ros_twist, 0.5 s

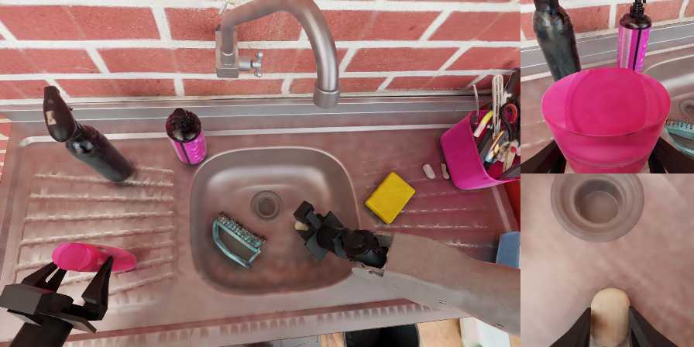R 433 -117 -89, 37 33 -87, 70 -71 2, 28. L 386 302 159, 88 -30 -37, -33 -94 0, 60. Camera 349 82 662, 30 -13 -94, -10 -99 10

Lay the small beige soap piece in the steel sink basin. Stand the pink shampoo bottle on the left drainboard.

right_twist: {linear: {x: 0.011, y: 0.010, z: -0.022}, angular: {x: 0.00, y: 0.00, z: 0.00}}
right_gripper: {position: 0.019}
left_twist: {linear: {x: 0.000, y: 0.000, z: 0.000}, angular: {x: 0.00, y: 0.00, z: 0.00}}
left_gripper: {position: 0.048}
